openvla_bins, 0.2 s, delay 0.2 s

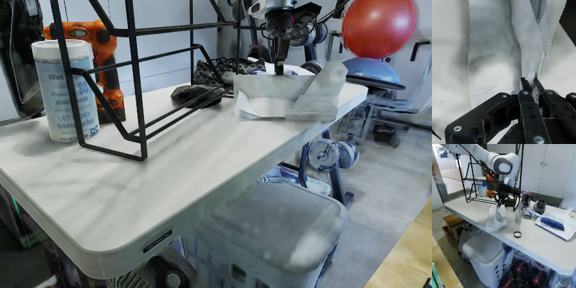R 184 -212 848, 1 100 9, 6 9 -99, 9. Camera 280, 1 -91 -42

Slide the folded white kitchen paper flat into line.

129 134 135 129 128 128 91
